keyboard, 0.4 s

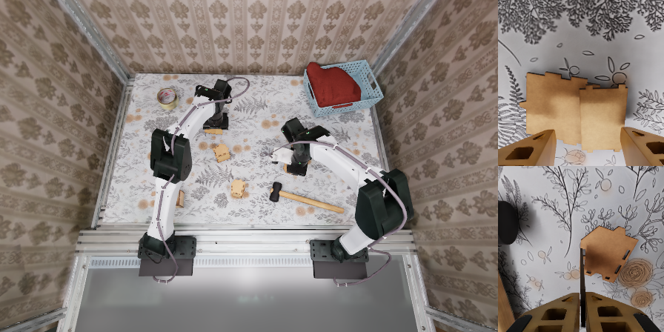R 176 781 265, 0 100 0, 25 0 97, 2. L -134 824 463, -10 98 14, 99 10 4, 44. Camera 850, 1 94 33, 100 -1 0

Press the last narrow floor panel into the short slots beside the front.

R> a1 r1 w3 e2 x2 L> d8 f10 s4 j2
